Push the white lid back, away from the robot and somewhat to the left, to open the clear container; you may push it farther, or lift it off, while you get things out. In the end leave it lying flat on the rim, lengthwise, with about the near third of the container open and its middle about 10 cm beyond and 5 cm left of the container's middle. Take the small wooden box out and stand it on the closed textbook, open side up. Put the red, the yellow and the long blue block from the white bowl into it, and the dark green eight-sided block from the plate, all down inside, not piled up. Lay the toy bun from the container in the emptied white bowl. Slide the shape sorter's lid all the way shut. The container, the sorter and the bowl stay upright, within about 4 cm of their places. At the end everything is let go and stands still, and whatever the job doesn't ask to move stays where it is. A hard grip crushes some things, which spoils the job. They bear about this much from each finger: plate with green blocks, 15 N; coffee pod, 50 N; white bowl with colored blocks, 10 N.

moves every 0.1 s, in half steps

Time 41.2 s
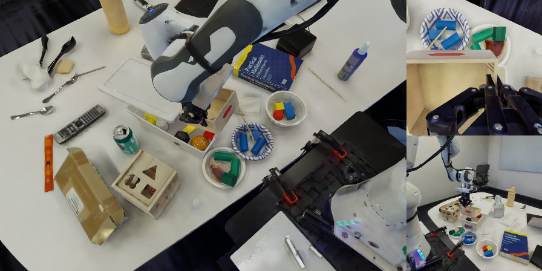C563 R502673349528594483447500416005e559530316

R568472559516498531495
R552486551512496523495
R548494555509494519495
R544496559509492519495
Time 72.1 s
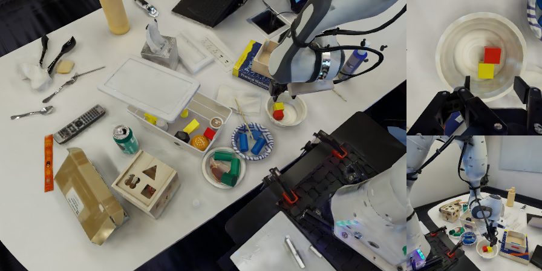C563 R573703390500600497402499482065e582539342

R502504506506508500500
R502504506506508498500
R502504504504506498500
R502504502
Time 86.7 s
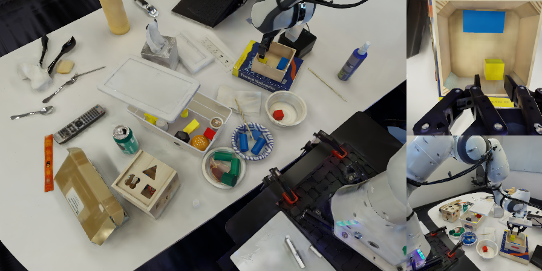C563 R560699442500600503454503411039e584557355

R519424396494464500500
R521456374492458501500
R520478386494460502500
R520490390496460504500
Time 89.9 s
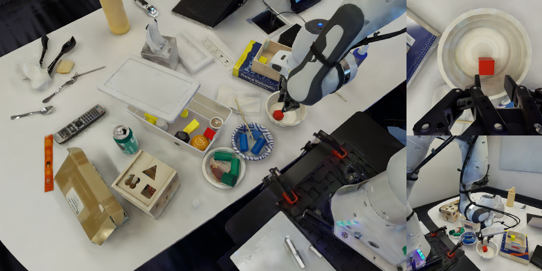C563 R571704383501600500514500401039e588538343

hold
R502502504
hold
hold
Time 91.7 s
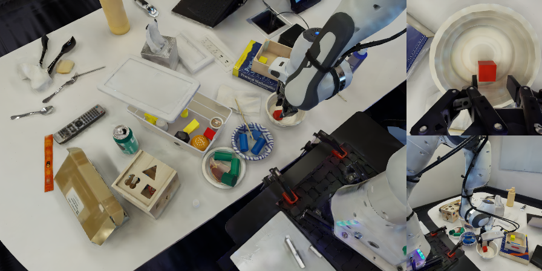C563 R571711382499600498514498401047e587544348

R503530508
R503522508
R502520506504496498500
R502520506504496498500
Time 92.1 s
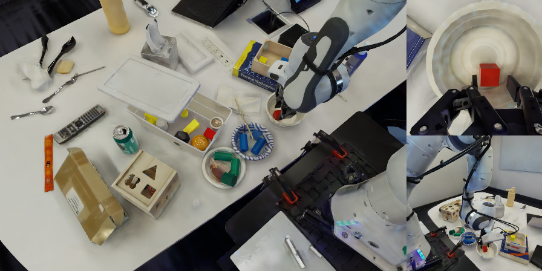C563 R571715383499600498514498401047e586548351

R504522504504496498500
R504522504
R504518504
R502512504
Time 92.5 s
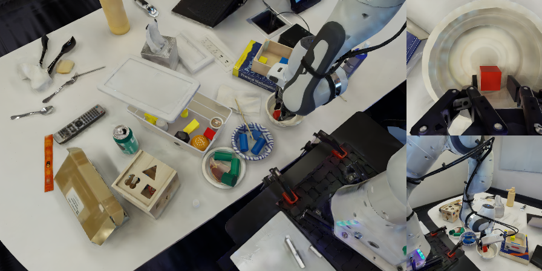C563 R571718383499600498515499401047e586550352

R502506506
R502502506
R504500506
R504500504
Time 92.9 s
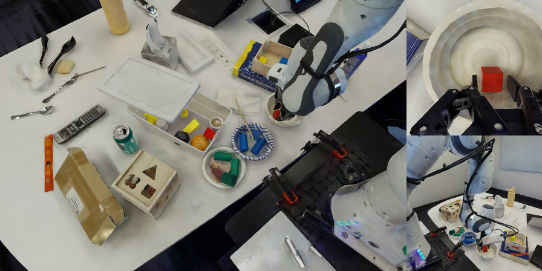C563 R571719383499600499515499401047e585551353

hold
hold
hold
hold
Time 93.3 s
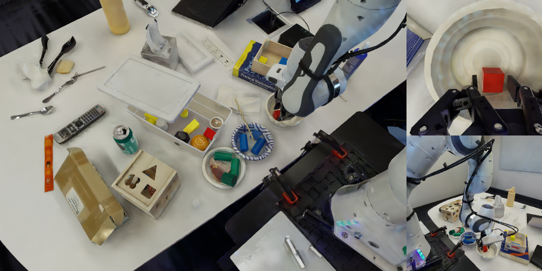C563 R572719383500600500517500401047e583551352

hold
hold
hold
hold
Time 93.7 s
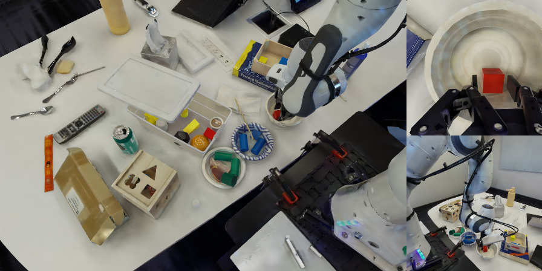C563 R572719383500600500517500401047e583551353

hold
hold
hold
R500498498500500500460
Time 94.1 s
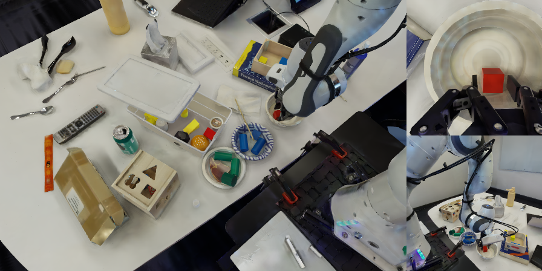C563 R572719383500600500516500401045e583551353

R500498498500500500460
R500498498500500500460
R500498498500500500466
R500498498500500500472
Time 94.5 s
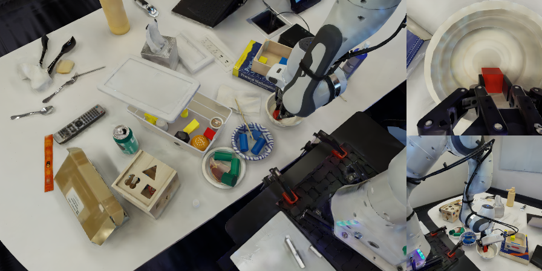C563 R572719383500600500516500401028e583551352

R500498498500500500472
R500498498500500500472
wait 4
R500454498
R500408498
R500366504
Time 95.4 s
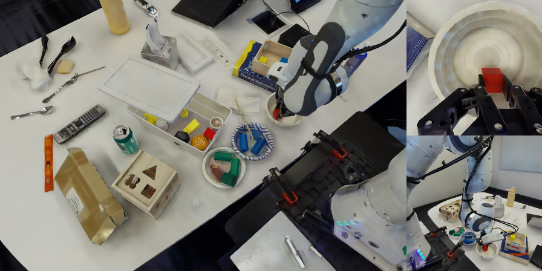C563 R571715384500600501516501401028e585547350

R502338506498504498490
R504338534498516498490
R508350560498526498490
R507396578496532498490
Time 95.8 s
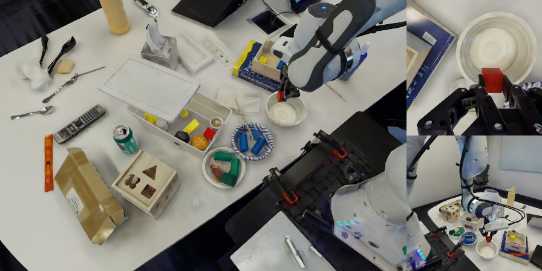C563 R571694390500600502509502400028e591533338

R502438586496536500490
R494474591496536500490
R489498595494536502490
R485510599494536502490
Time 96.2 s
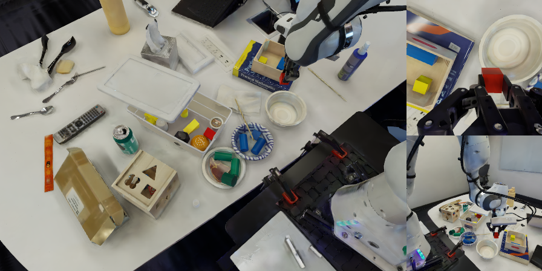C563 R572686403501600502491502400028e593531336

R485516603494536502490
R485520607494538502490
R485520607494538502490
R487520603494534502490
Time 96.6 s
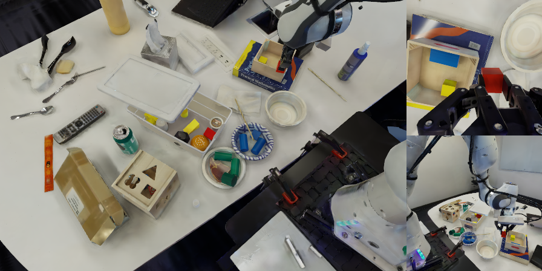C563 R571687415500600502475502403028e593535341

R487520579496526500490
R487518569496522500490
R486518559494520500490
R486514553494518500490
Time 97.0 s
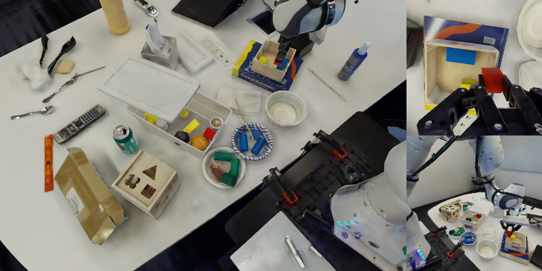C563 R571688425500600502464502407028e592540346

R487512549494516500490
R489512543496514500490
R489512537496512500490
R488510531496510502490
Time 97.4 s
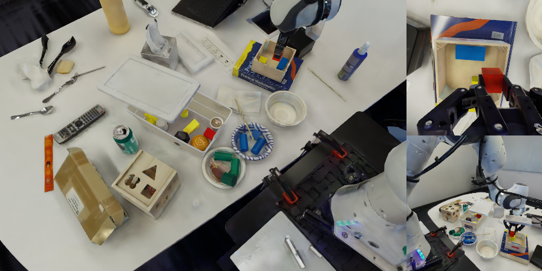C563 R570689431501600502457502410029e591543348

R488510529494510502490
R490510527494510502490
R490510527494508500490
R489510521496506500490
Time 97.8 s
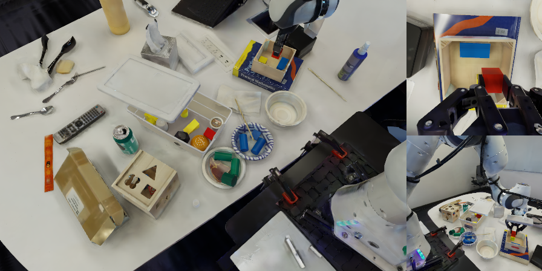C563 R570689434500600502454502411029e591545349

R489510515496504500490
R491508509
R490508507
R492506507
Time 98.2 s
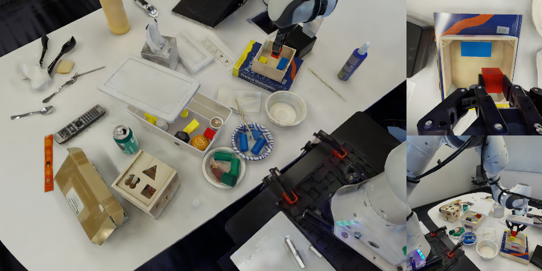C563 R570689435501600502453502412029e590545350

R492506507
R494504504
R498504502
hold
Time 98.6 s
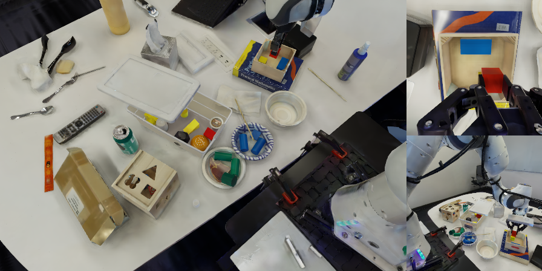C563 R569690436500600500452500413029e589547351

hold
hold
hold
hold
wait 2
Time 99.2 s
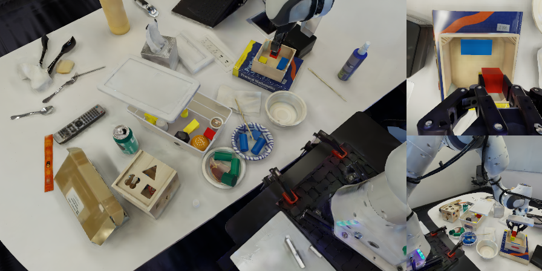C563 R569690436500600500452500412029e589547351

hold
hold
R500522498
R500546498
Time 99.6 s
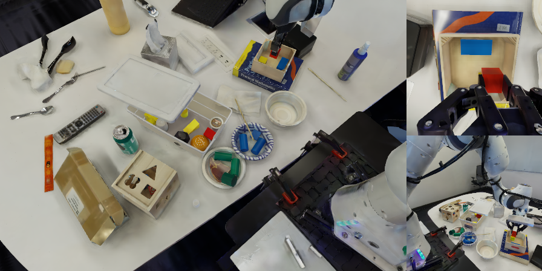C563 R569691435501600500452500412029e589548351

R500564498
R498570504
R497566512
R497546516
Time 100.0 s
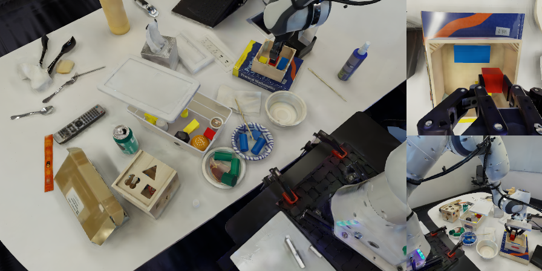C563 R569699433501600498452498412029e589552354

R497538516
R497530516
R497528516
R497528514
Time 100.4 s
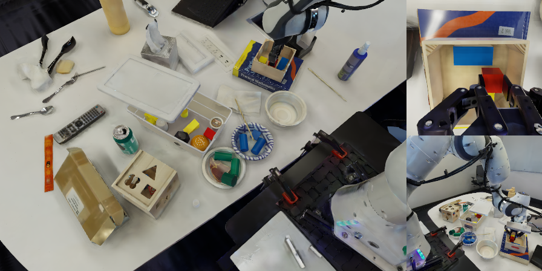C563 R569703434500600498452498412029e588555356

R497528514
R497530512
R497530512
R495524512
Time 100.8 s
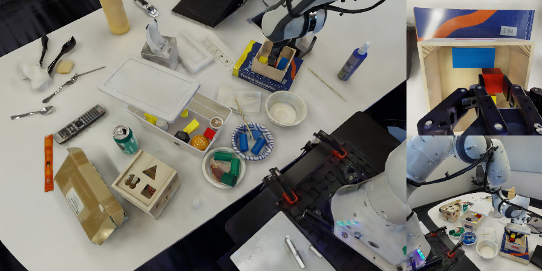C563 R569706434500600498452498412029e588557357

R497518514
R497512514
R497508512
R497506512
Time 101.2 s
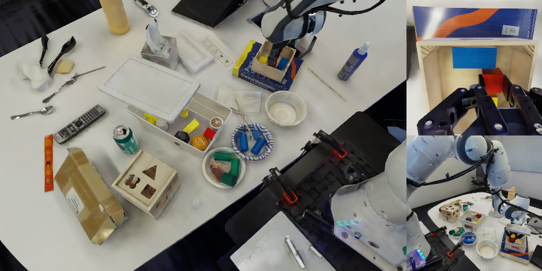C563 R569707434500600498452498412029e588558357

R497506510
R497508508
R498506504
R500504502
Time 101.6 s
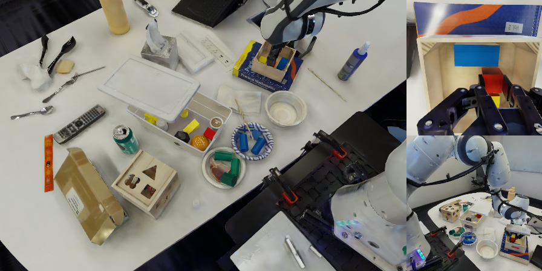C563 R569708435500600500452500412029e588559357

hold
hold
hold
hold
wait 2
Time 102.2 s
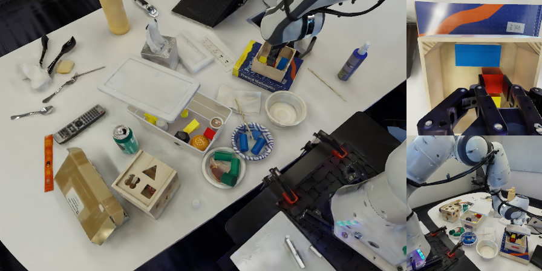C563 R569708436500600500453500412029e588559358

R500498500500502500514
R500498500498502500510
R500498500498502500510
hold
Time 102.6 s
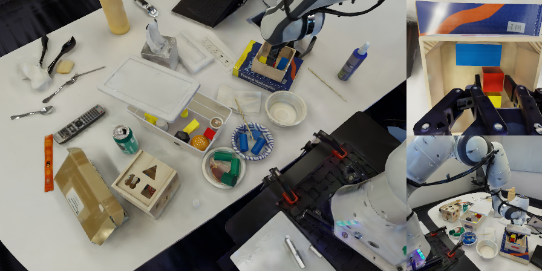C563 R569708436500600500453501412038e588559358

hold
hold
hold
hold
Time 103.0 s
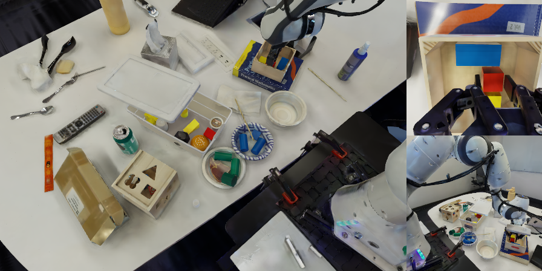C563 R569708436500600500452500412038e588559358

hold
hold
hold
R500454498
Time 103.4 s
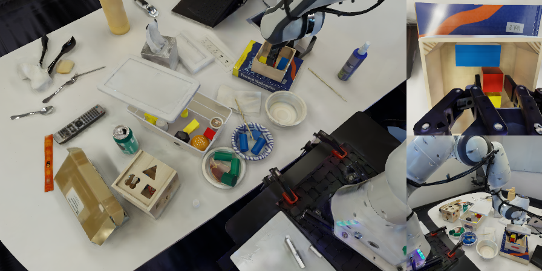C563 R569708436501600499452500412038e588558357

R500406498
R486388469498488500500
R473384434496476500500
R465418398494464500500
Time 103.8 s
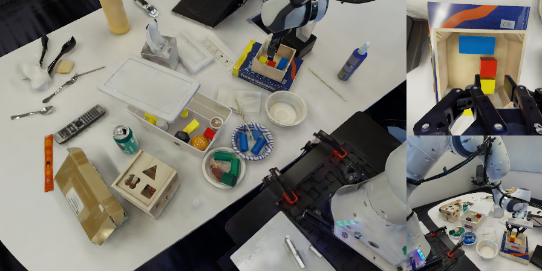C563 R567697436501600499454500411038e588552354

R464452380494458500500
R470478380494458500500
R472488384496458500500
R470490392498456500500
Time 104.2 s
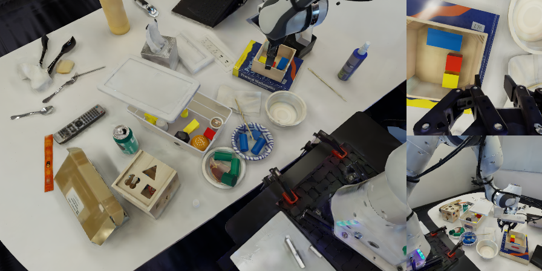C563 R561693420502600494473495404038e588543348

R469488400498458500500
R465484400500456500500
R465484400500456502500
R465484404500458502500
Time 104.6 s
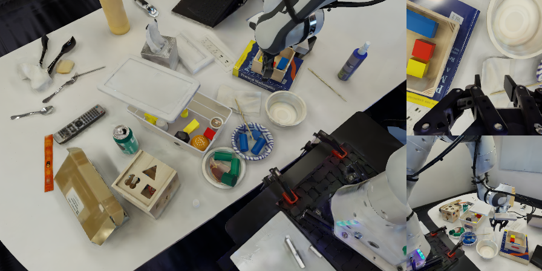C563 R555693406505600492492492401038e586540344

R467484402500458502500
R467484402498456502500
R467484406500458502500
R467482406500458502500
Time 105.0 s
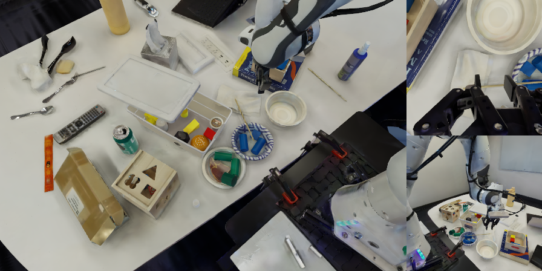C563 R549693393507599490510489401038e584536340

R467484404500456504500
R468484408498458504500
R467484406498458504500
R467484406498456504500
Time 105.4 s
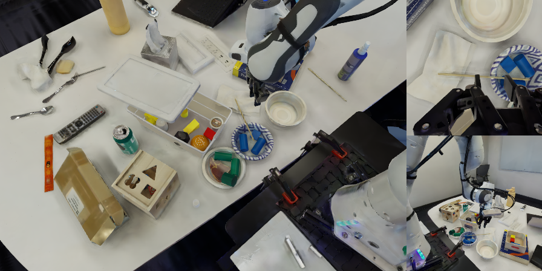C563 R544693380509599488528486405038e582534337

R468484410500458504500
R468484408500458504500
R467484406498456504500
R468484410498458504500
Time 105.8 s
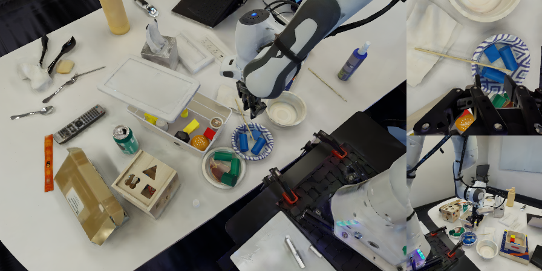C563 R539693369512599487544484411038e579532334

R468486410498458504500
R468490410498458504500
R468492408498458504500
R465498406498460504500
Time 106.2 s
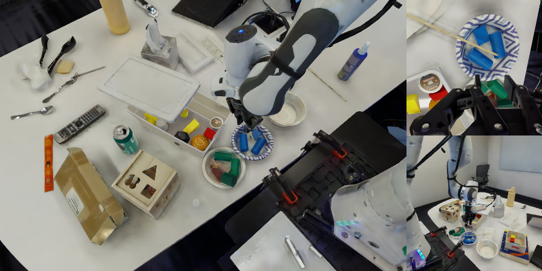C563 R533693354515598487561480423038e575531331

R465502406498462504500
R466508408498464504500
R473506430500472504500
R471514430498476506500
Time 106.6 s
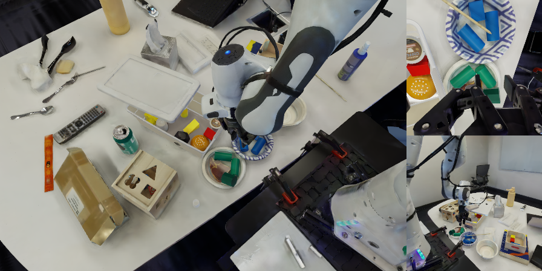C563 R528694342518598488572479434038e571531328

R469524426498478506500
R466532420498478506500
R471530430498482504500
R474528438498486504500
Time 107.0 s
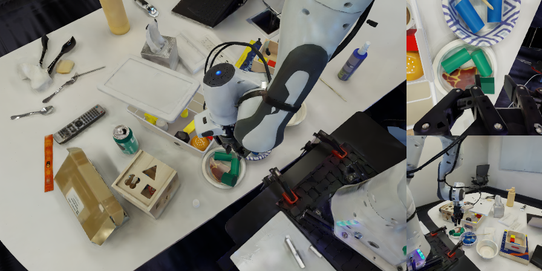C563 R525697333519598489578478442038e566533327

R476526450498490504500
R477524459498490506500
R478524465500492506500
R478522471500494506500
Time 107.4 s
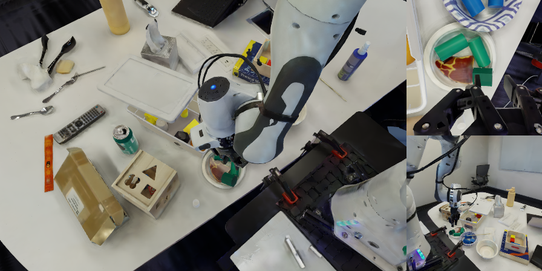C563 R522701325520597489582477447038e562535327

R480518477500494506500
R481516479500496504500
R483514483500496504500
R483514483500496504500
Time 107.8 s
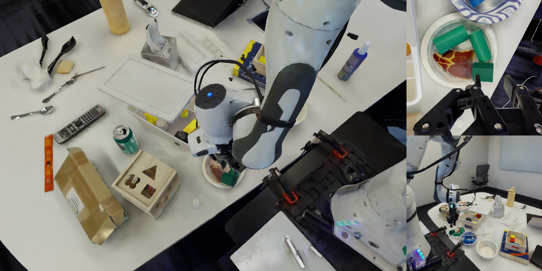C563 R521702322520597489583477449038e560537327

R485514483500496506500
R487510485500496506500
R489508489
R490506495
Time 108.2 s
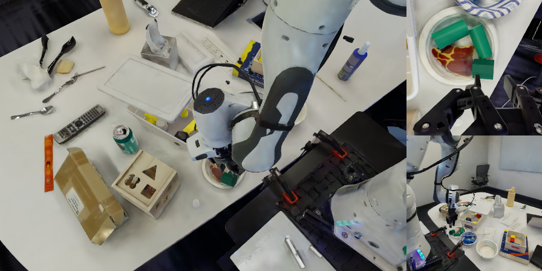C563 R520703321520597489583477450038e558538327

R490504497
R490504497
R492504497
R494504496
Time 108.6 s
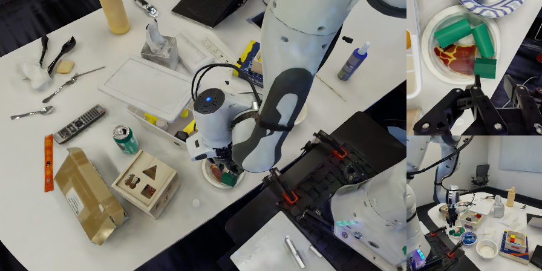C563 R519704321519598489584478450038e558538327

R498502496
hold
hold
hold
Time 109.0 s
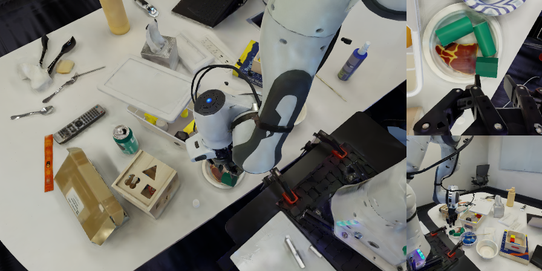C563 R519704321518598489584479450038e557538327

R504498498
R504498498
R504498498
hold
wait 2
